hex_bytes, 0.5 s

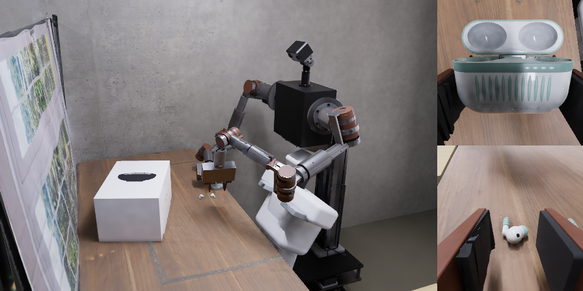R -33 873 1782, 12 41 -91, -99 -6 -15, 28. L -8 788 1597, -7 92 38, 98 0 18, 61. Camera 915, 0 34 94, 100 0 0

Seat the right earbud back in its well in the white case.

7D98288957DB8067ECA008008008008008008004E5
